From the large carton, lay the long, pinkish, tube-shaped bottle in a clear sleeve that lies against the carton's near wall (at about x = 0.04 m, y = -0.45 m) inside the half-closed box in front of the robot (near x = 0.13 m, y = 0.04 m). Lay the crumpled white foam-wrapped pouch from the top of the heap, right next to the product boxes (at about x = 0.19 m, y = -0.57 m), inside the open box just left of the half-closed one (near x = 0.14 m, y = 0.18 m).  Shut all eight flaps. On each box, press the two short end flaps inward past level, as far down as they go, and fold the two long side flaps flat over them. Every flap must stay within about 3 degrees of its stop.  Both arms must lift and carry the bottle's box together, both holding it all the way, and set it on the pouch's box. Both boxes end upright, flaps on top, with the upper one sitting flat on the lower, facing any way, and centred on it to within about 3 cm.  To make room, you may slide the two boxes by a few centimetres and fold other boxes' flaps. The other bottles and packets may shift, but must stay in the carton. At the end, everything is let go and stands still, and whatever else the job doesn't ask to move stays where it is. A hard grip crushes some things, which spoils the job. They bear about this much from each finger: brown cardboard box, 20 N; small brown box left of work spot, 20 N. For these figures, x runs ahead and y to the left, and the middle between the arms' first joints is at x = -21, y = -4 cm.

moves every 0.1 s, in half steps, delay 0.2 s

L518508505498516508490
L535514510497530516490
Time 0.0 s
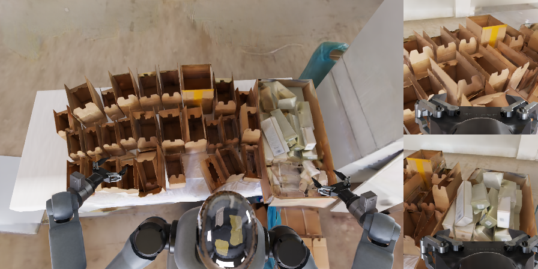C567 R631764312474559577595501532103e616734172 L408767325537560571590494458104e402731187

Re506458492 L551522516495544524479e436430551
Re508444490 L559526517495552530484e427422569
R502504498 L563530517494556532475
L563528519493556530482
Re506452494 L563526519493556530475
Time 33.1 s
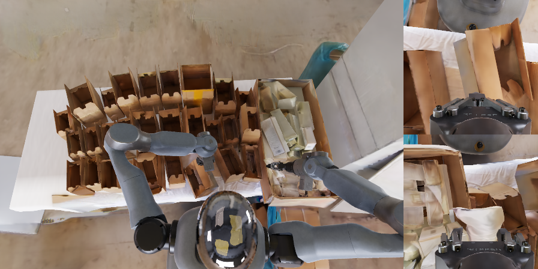C567 R581791326464590526407463500058e637661249 L503820334501600500402501481000e422706324

R416500506499502522500 L454480460
R424498504501500518500 L471508475e479492485
R434498501501500516500 L483532487e498504498
R442500501499500516500 L490546492
R448500500499500514500 L494552494
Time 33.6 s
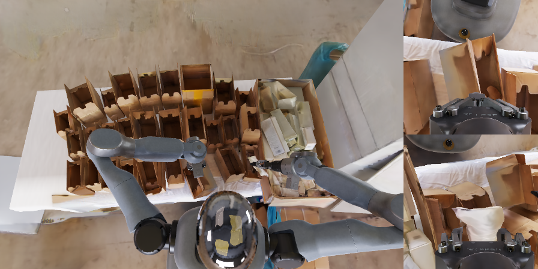C567 R562791328450582527415448500058e641668255 L493818326501600500402501481000e413703319

R472498501500502508500 L510534506
R490498498 L527516515
L545512526
L553518530
L547526526
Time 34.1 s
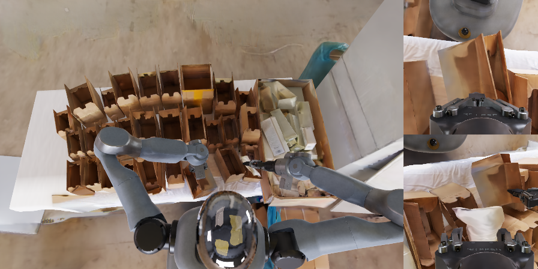C567 R556791328445579527418443500058e642671258 L498826328500600500402500482000e419708323

L537530522
L525532515
L521532511
L508520508
L500506504
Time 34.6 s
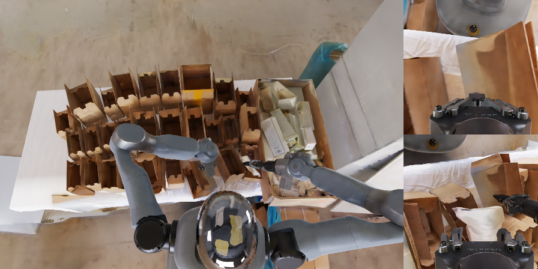C567 R556791328445579527418443501058e642671257 L508833332501600500402501482000e428712328

hold
hold
hold
L498502502
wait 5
L500504500
L500506500
L500506498
L500506498
L500506498
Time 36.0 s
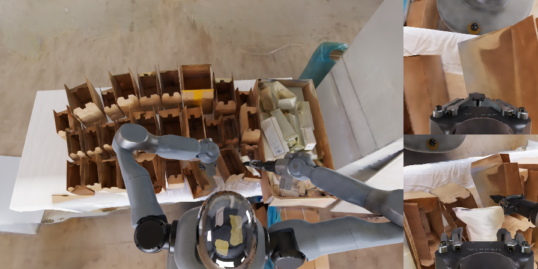C567 R556791328445579527418443501058e642671257 L508835333500600500402500481000e430714328

L500506498
L502506498
L502506498
L500506500
L500506500
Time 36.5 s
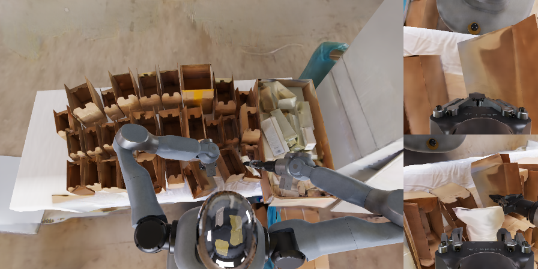C567 R556791328445579527418443501058e642671257 L508836332500600500402500481000e430714329

L500506498e508494504
L500506498e508492504
hold
L500502502
L502504500
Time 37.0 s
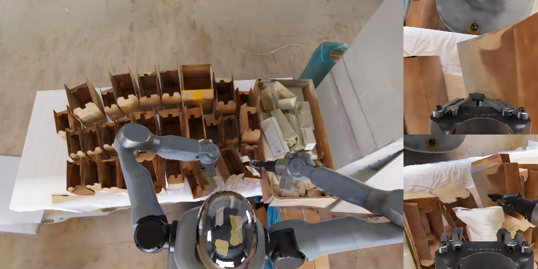C567 R556791328445579527418443501058e642671257 L508838332500600500402500481000e431714329

L500506498
L500504498
hold
hold
hold
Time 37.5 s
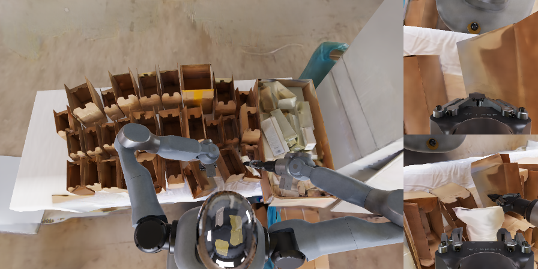C567 R556791328445579527418443501058e642671257 L508838332500600500402500481000e432714329

hold
L500502498
L498504498
L498506498
L496508498
L496508500
L496506500
L496506500
L496506498
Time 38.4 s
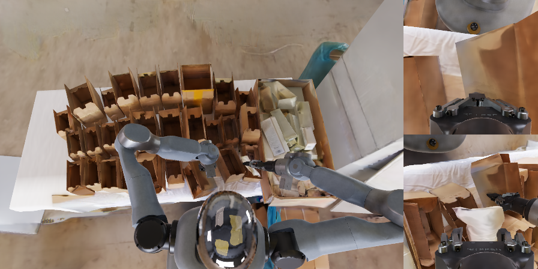C567 R556791328445579527418443501058e642671257 L508840332500600500402500481000e432715329

L496506500e506492502
L496506500e506490504
L494506500
L500500500
hold
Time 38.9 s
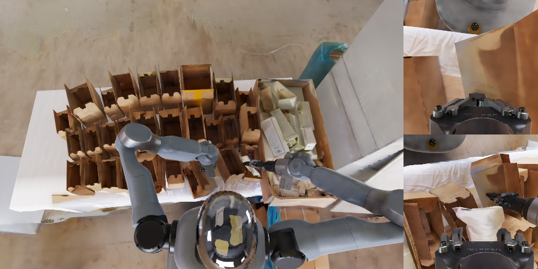C567 R556791328445579527418443501058e642671257 L508841332501600500402501482000e433714329

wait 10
L498502500
hold
L502504500
L504506502
L508508504498500502500
L510510504
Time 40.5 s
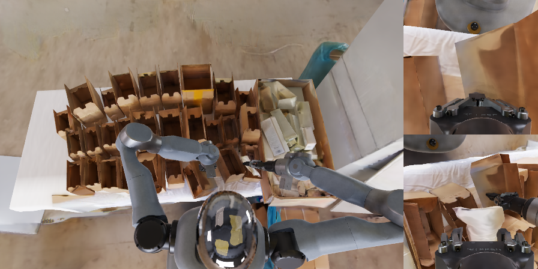C567 R556791328445579527418443501058e642671257 L508841332500600500402500482000e434714330

L506508502
L504506502498500504500
L504508502e522500507
L506508502
L502506500
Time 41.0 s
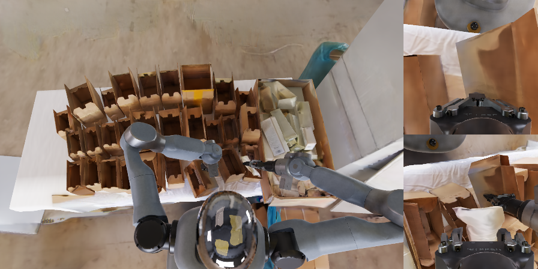C567 R556791328445579527418443501058e642671257 L511843333498600499402498482000e438715331

L502506500498500502500
L504508502498500504500
L506510502
L504508502
L502508500498500502500
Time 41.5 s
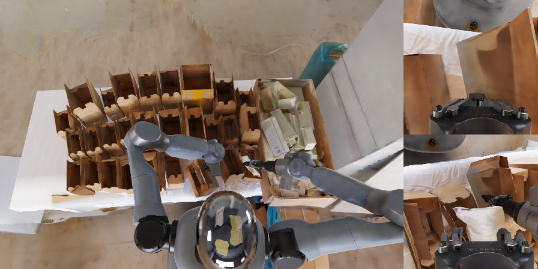C567 R556791328445579527418443501058e642671257 L512844334496600499402496482000e441716332

L504508500496500504500
L504508502
L506508502
L504508500498500504500
L502506500
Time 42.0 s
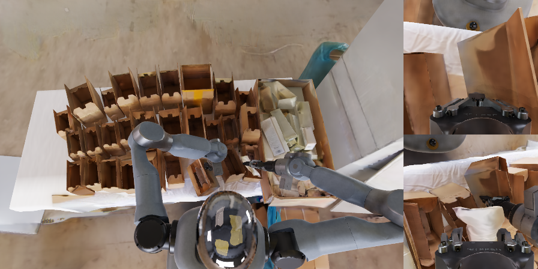C567 R556791328445579527418443501058e642671257 L514845334495600498402494482000e444717333

L500504498
hold
hold
L500500500
hold
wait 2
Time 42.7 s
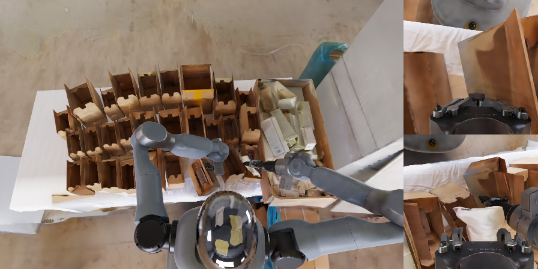C567 R556791328445579527418443501058e642671257 L514845335493600497402492482000e446717333

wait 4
L506488504500498500500
L510478506500496502500
L519470511502496502500
L523466515502496502500
L521466517
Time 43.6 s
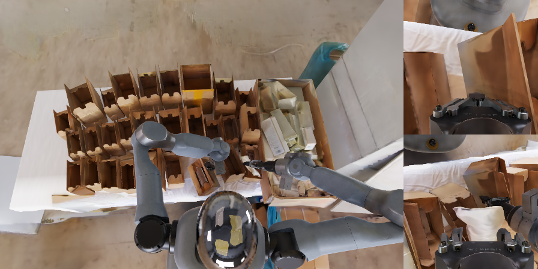C567 R556791328445579527418443501058e642671257 L515842335491600496402490480000e447716333

L521468521502496502500e508498502
L521468521500498504500e512498501
L525468519498500502500
L523466521500500504500
L521466525500498504500
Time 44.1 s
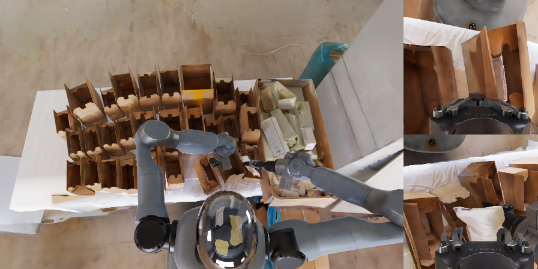C567 R556791328445579527418443501058e642671257 L519835338487599494403486478000e451714334

L521470519500500504500
L517472521500500504500
L519474517498500504500
L517474519500500504500
L513484513
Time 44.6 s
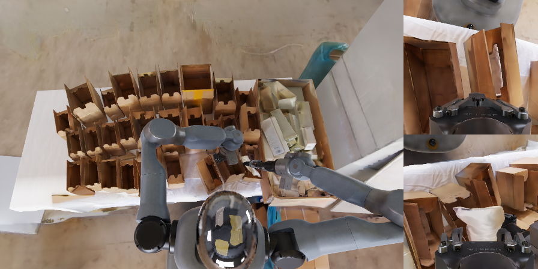C567 R556791328445579527418443501058e642671257 L522828341482598492404481478000e456712334

L508492508
L504496504
L504496502
L504496502
L504498502
hold
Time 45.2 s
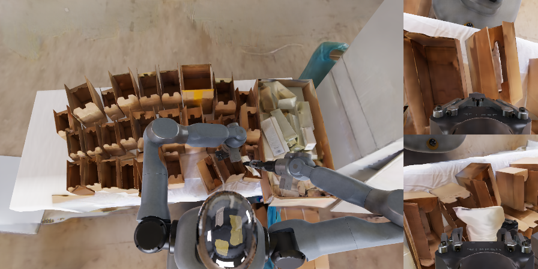C567 R556791328445579527418443501058e642671257 L523826343481598493404480478000e457711334

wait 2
L484500493502504494500
L467500484503506486500
L455502472505508482500
L456506466505510480500
L466518460503506484500
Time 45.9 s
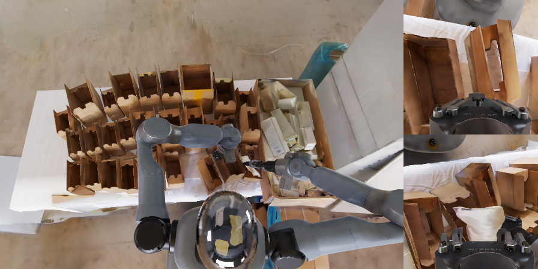C567 R556791328445579527418443501058e642671257 L519826342490599497402490481000e449710333

L476530459503502486500
L486538467502502492500
L487540475
L495498486
L497460488
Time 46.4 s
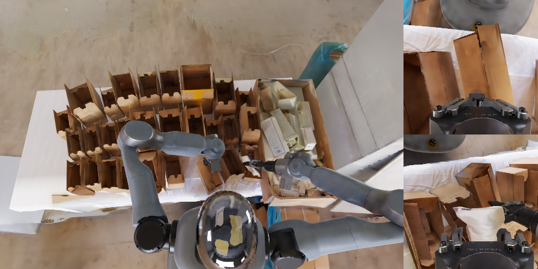C567 R556791328445579527418443501058e642671257 L514833336501600501401501484000e435710330

L494448494
L484456491
L463476480
L451490474
L461514476
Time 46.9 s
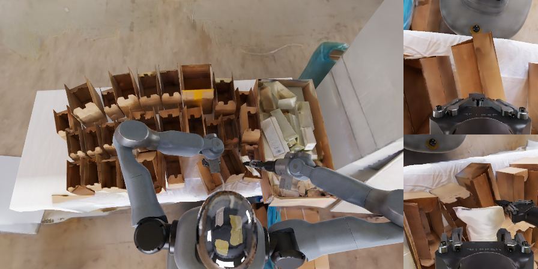C567 R556791328445579527418443501058e642671257 L511823333501600501401501484000e431707329

L481526485
L498542492
L506550498
L514542505
L518532509
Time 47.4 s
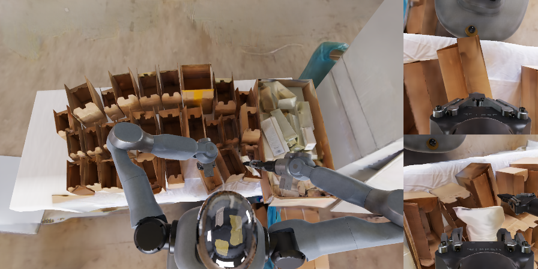C567 R556791328445579527418443501058e642671257 L507830330501600500401501484000e428708327

L512516507
L502506504
hold
hold
hold
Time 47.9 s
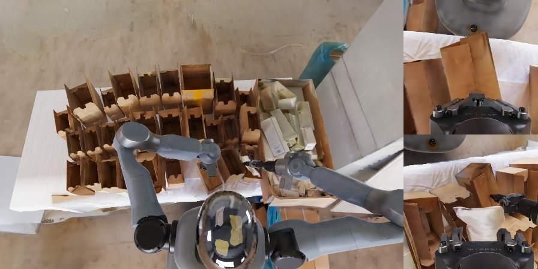C567 R556791328445579527418443501058e642671257 L509834331500600500401500484000e431711329

hold
L498504498
L498504498
L498504498
L498504498
L498504498
L498504498
L498504498
L498504498
L498504498
L498504498
L494478498
L488454501
L478434503
L470432501
L446450505504502496500
L428466509508504492500
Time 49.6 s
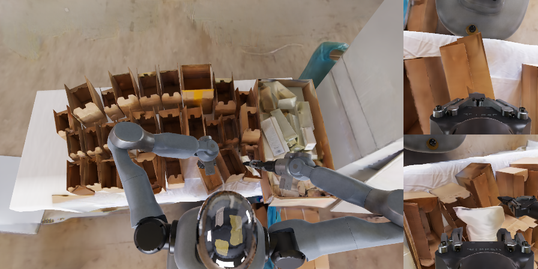C567 R556791328445579527418443501058e642671257 L505823332500600500401500483000e422706324

L400478505506504490500
L386476507507506486500
L388482505507504488500
L404488500505502488500
L424502492503502484500
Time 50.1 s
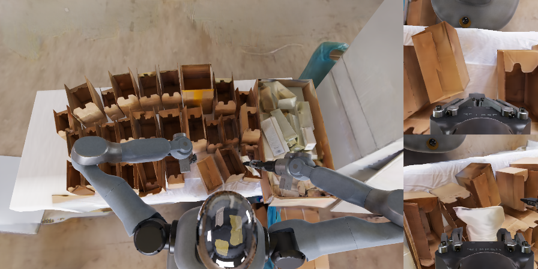C567 R556791328445579527418443501058e642671257 L480816336510599508401511488000e398701304

L433514485503500480500
L461528484501498486500
L484540491502498492500
L502540496
L502540498
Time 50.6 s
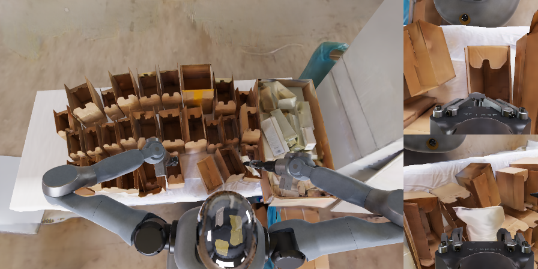C567 R556791328445579527418443501058e642671257 L467821335524597511404525490000e383705284

L520520503
L530506505
L536498506
L534498506
L518500503
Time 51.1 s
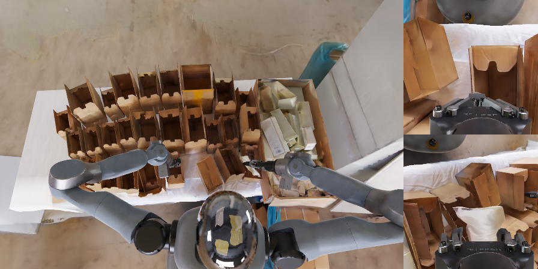C567 R556791328445579527418443501058e642671257 L472825336524596511404525489000e385706289

L504500502
hold
hold
hold
R474502503498498506500 L496474498
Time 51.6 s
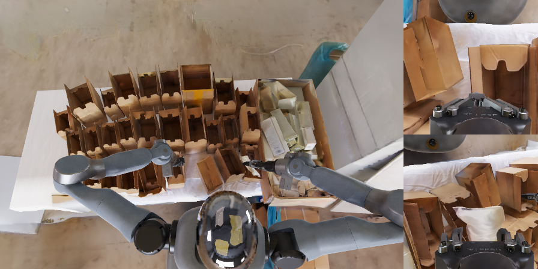C567 R556791328445579527418443501058e642672259 L474825336524596511404525489000e387706292

R448504504499498512500 L492448498
R424506508499496516500 L502420502496498494514
R410508506499494520500 L508406502492496490507
R400508507499494522500e486538581 L519410513477486479520
R396510507499496522500e480544585 L531422515460476468516
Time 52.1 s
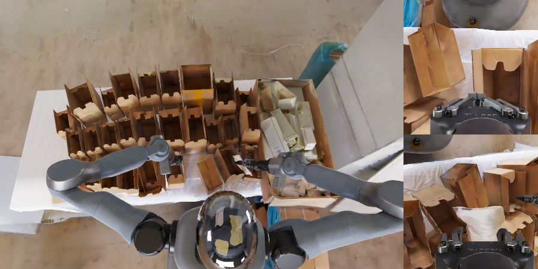C567 R541791329435572525426433499058e640676269 L474811336526596507405527485007e385703288

R394510507499494522500 L525430531456472468531
R394510505497494522500 L529432531456472468522
R398510509499496522500 L529438531456472468531
R402510509499494522500 L527444527457474470521
R420510506499494518500 L525468517469482479519
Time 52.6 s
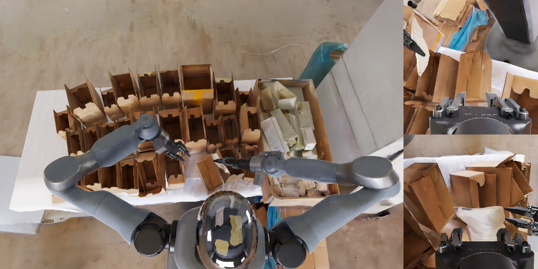C567 R513792331421557522441419497058e633686290 L485791338557579478424541450045e386701289

R434508509501498514500e476548543 L524488509483488489510e505520514
R464504506500500506500e491532520 L542508490492496494506e507524516
R488500501 L555520483
L553526477
L543528480
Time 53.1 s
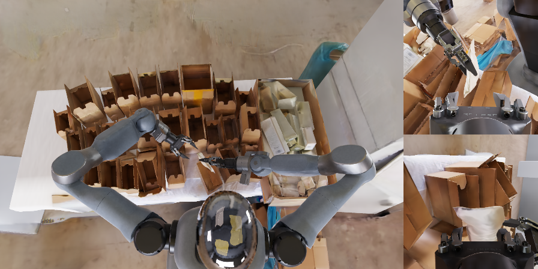C567 R500794332415549520450414496058e627695300 L494789339568568473434540436064e389703295

L533530482
L531528481
L517516487498500500460e502516506
L506506492498500500460e498512500
L502500498500500500464
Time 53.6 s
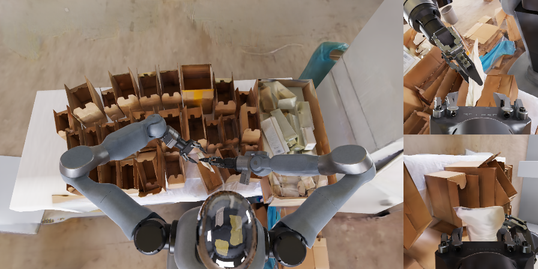C567 R500794332415549520450414496058e627695300 L502795335568568472434540436054e392705299

L500500498500500500482
L498502496500500500489
L498502496500500500490
L498502496500500500491
L500502498500502500491
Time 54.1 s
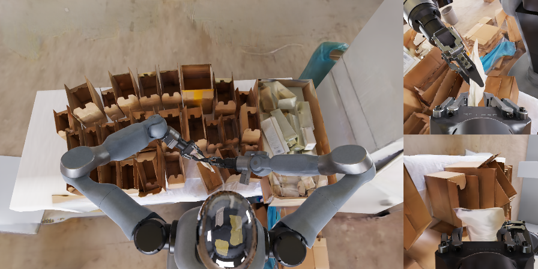C567 R500794332415549520450414496058e627695300 L503795336568568473435540436027e392706299

hold
hold
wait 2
R500500502500500500528
R500500502500500500528
R500500498500500502520
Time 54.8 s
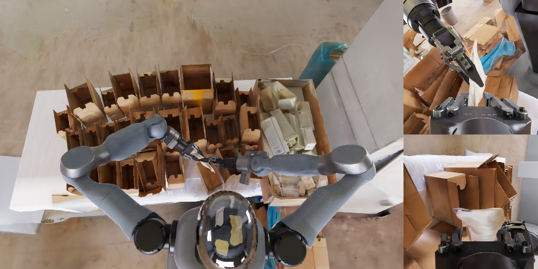C567 R500794332415549520450414496065e627695300 L502796335568568472434540437026e392707299

R498500496500498502505 L502496502
R500502496 L502496502
L502496502
L502496502
R520488493
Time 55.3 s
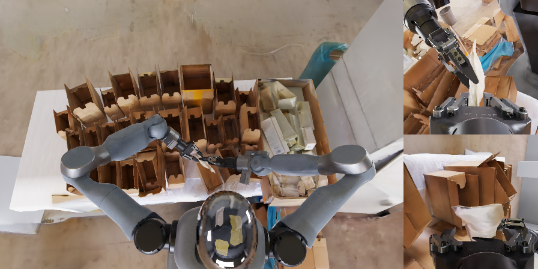C567 R500794333415548520450413496085e629694298 L502796335568568472434540437025e392707299

R541476488
R562470489 L476490507
R567468487 L453482512
R552484494490510494500 L431486523513500511490
R530500499481516489500 L425494524521502523490
R518508497471524479500 L435500515534508534490
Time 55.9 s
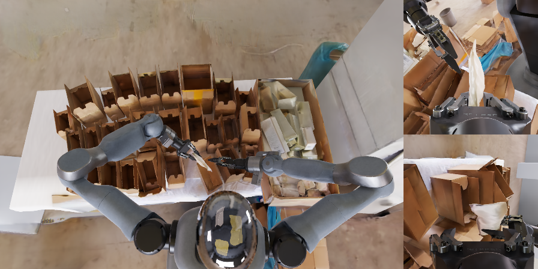C567 R514788331416550521449414500085e636689288 L494793337565571474432540439025e389705295

R520514501463532474500 L441510513544512542490e480492463
R510514500461532474489e477468517 L448508506544514544490e482496467
R510522504461534472489e467474532 L446510505544514544490
R508522506461532472493 L448508504544514544490
R510524508461532472500 L446510503544514544490
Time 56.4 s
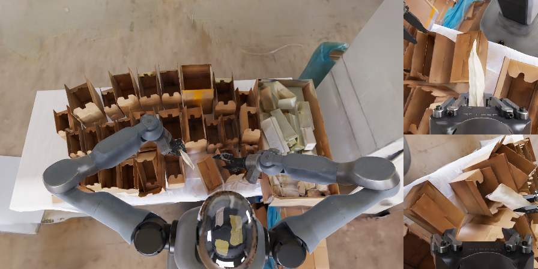C567 R519794331437575521438436545076e632682289 L476796344531595503414530459025e385702287

R513526515463534472491 L446512503544514544490
R513526513463536472491 L446514501542514544490
R513528513461536472494 L458512498534512536490
R513528515461534472500 L470514493525510529490
R511524520469528477500 L484510493513504515490
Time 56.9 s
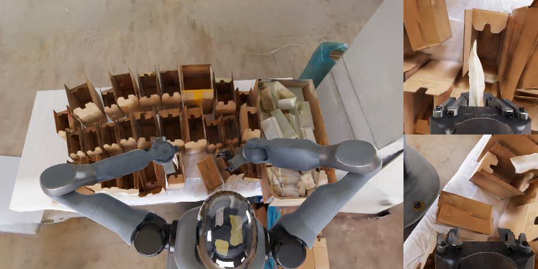C567 R523802331464593503448478582067e618677301 L461798348495591541403506477025e384701285

R507518518475524483500 L499508488
R505510512488514491500
R500502510 L498504498
L498502498
Le502490502
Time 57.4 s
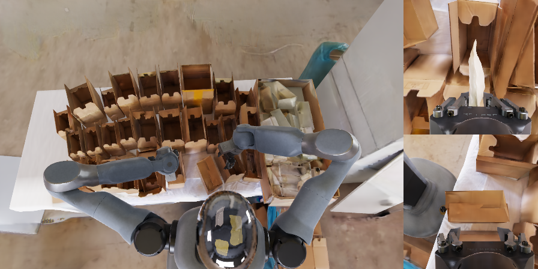C567 R525806333476597490461500592067e608678309 L459799347491588546402501479025e385701287

hold
hold
hold
hold
L502526498502502502490
